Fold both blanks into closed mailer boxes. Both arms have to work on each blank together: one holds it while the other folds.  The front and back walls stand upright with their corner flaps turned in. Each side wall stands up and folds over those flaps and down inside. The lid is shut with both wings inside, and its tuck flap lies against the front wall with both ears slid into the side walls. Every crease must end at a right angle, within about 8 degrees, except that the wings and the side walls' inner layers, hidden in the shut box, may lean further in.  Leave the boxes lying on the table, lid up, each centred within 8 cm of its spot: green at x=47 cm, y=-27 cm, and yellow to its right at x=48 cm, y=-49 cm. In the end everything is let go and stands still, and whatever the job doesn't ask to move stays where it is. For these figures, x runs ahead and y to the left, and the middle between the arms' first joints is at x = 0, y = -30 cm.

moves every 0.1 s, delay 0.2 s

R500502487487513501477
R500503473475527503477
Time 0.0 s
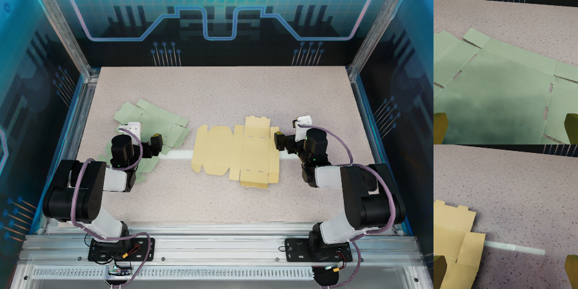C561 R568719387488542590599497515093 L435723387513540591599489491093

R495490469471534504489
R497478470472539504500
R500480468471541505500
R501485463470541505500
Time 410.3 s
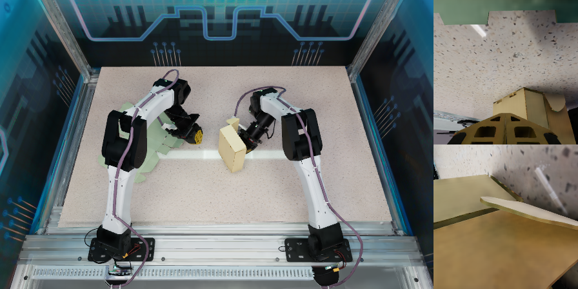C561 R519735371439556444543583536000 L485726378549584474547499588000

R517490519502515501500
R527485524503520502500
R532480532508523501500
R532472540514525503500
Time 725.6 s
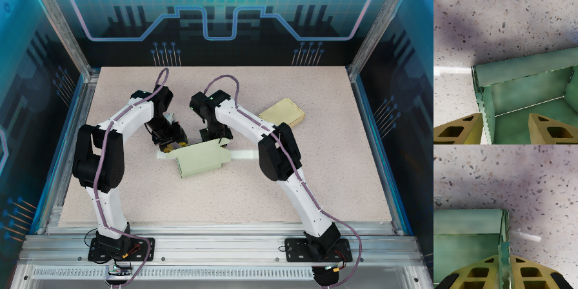C561 R500731376500600497597501526006 L467724372535594493591468526036

L494504496498498505500
L497502498
L499502499
hold
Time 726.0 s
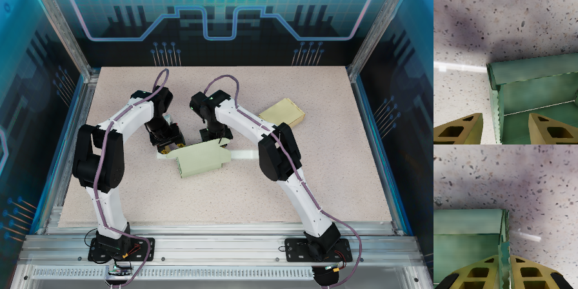C561 R500731376500600497597501526006 L464725370529595492592474529036

hold
hold
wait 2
R501501499500500500519
R501501499500500500519
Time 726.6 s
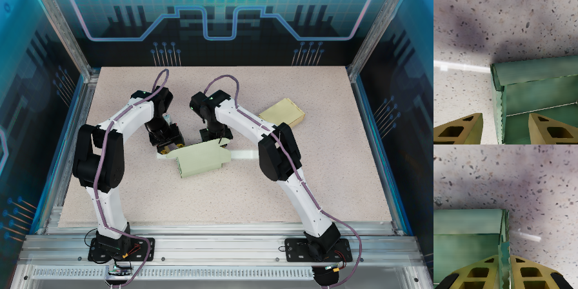C561 R500731376500600497597501526006 L464725370528596492592476530036

R500499500500500500511
R498490502502501502500
R497486503503500503500
R497487503503500503500
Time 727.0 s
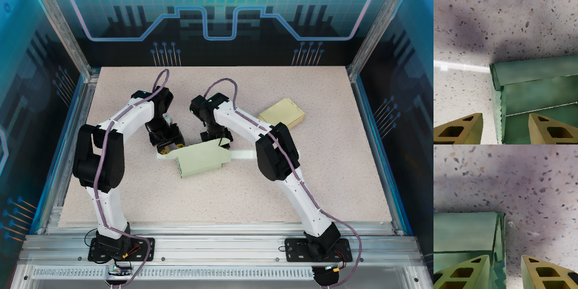C561 R501735375502600494597499526024 L464725370528596492592476530036

R497487503503500503500
R497487503503500503500
R498487502502500502500
R499488501
R498482501
R497476500500500502500
R496475502497500509500 L499500499
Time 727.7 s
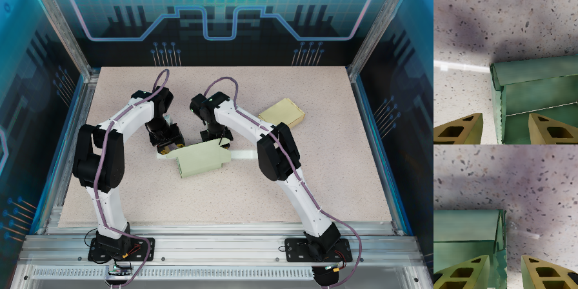C561 R501732375501600496597500526024 L464725370528596492592476530036

R495477503495499516500 L499501498499500500500
R497480503492499521500 L499505495496500506500
R495481505491497524500 L499508493494500512500
R498485506493496531495 L500515495493500517500
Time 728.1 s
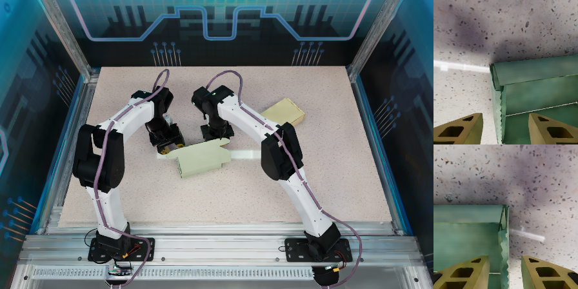C561 R501726377494600495597507524024 L464725370528596492592476530036

R502489506493495537495 L499516500495499519500
R509489505494496540490 L496514504498499516500
R508485512496497543490 L493512504499498512500
R505484515499497545493 L491505503500498508495
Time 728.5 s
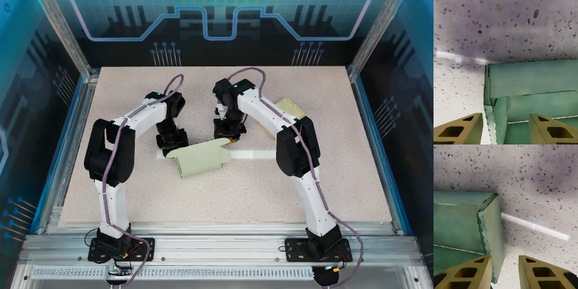C561 R510723377468593484592535518016 L467732368514598483595491529036

R503483515500497545500 L490500504501499506495
R502483493502501543495 L490497503502499504490
R503481472503506541495 L490497502501499504490
R504476456503510538500 L490497502501499503490
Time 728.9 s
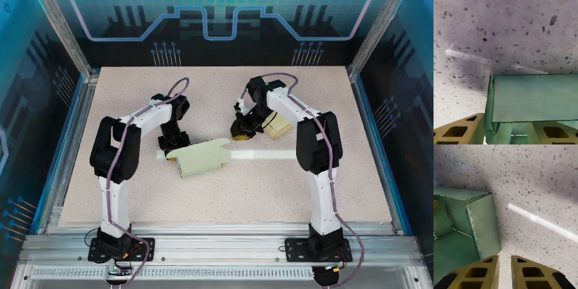C561 R518722380437576483575565510003 L466735368510598482596495529029

R502470461506513538500 L490497502501499503490
R491471465507516533500 L491497501501499503490
R484475463506517528500 L492497501501500503491
R473479477506511521500 L492497501501500503493
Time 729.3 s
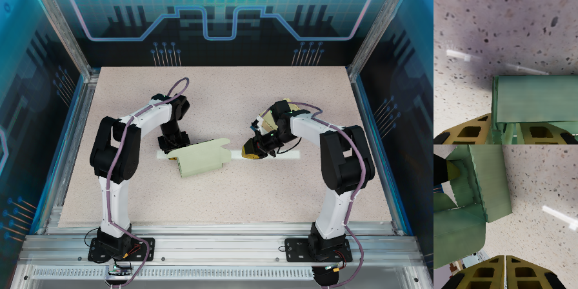C561 R524721361419558490559581498000 L466735368510598482596496529015

R467480494506504515500 L493497500501500503495
R464481507506500512500 L494496500501499502495
R468487505505498509500 L494496500501500502495
R478493501503498506500 L494497500501500502495
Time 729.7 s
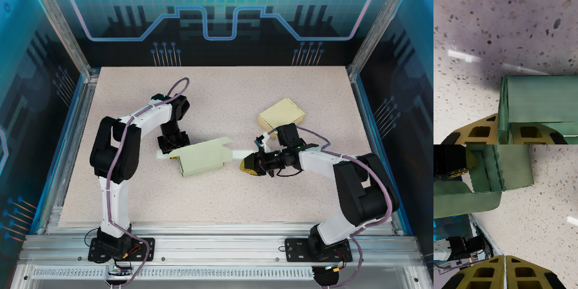C561 R520718351412547502547588492000 L466735368509598482596496529006

R487497501502498505500 L495497500501500502505
R492500506502499504500 L496497500
R492502509502498503500 L498497500
R491503512502498503500 L499497500
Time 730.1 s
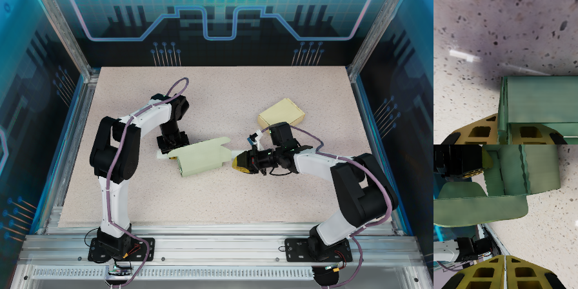C561 R514716351410544502543590494000 L464735368507598482596498530006

R490504515502497503500 L500497500
R491500518503495503500 L502498500
R492497519504492504500 L503498499
R493498516504488504500 L504498499
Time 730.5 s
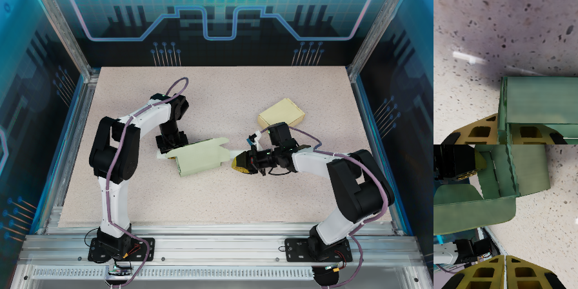C561 R514718352410545501544589491000 L463734368505598483596500529006

R496501512502484504500 L504498499
R495502510500480504500 L504499499
R493501509499477505500 L503499499
R490501509500479506500 L503500499
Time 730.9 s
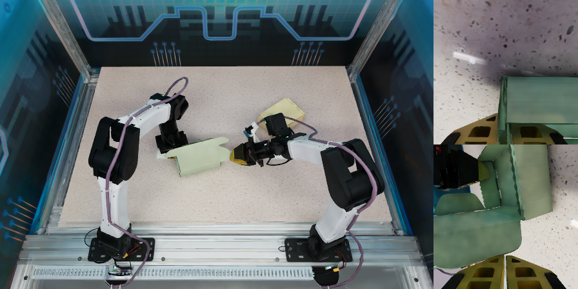C561 R513718359411546496546589497000 L463734368505599484596500529006

R488502509499481507500 L503500499
R491502502498487506500 L503500499
R494501497497491506500 L503500499
R496501492497494506500 L503500500
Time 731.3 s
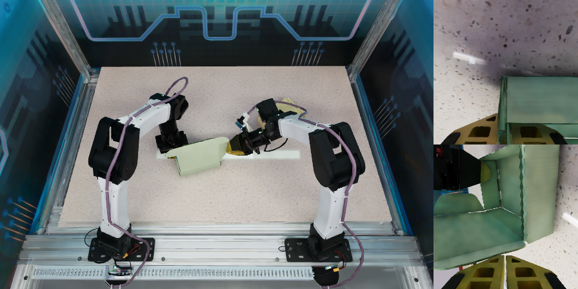C561 R510718366413546483546589507000 L463734368505599484596500529006

R495500495497495507500 L502500500
R494500498498496507500
R494500499498496507500
R495500500498497506500
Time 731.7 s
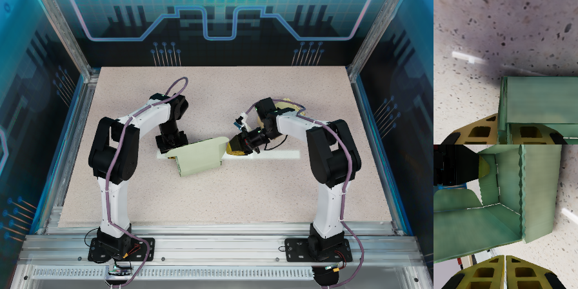C561 R510718365414546479546589508000 L464734368506598483596499530006

R496499500499498505500
R497497500500499503500
R498498500
hold
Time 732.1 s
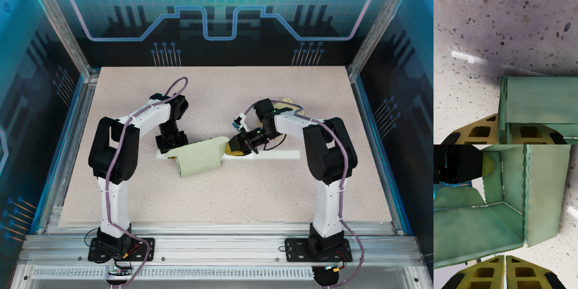C561 R509718365412541476541591508000 L464734368507598483595499530006

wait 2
R494499505500501501500
R487498508500502502500
R485499509499502503500
R484500507499502503500
